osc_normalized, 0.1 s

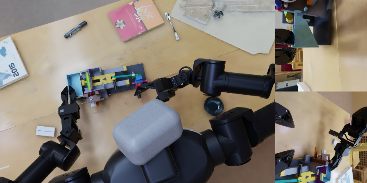R 244 -36 159, 0 80 -61, 100 0 0, 55. L 422 234 81, 86 -14 -49, 16 99 0, 4. Camera 96 24 1403, 15 -6 -99, -35 -94 0

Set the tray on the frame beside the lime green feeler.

[0.000, 0.000, 0.000, 0.000, 0.000, 0.000, -0.18, -0.003, -0.010, -0.001, 0.000, 0.000, 0.000, 1.00]
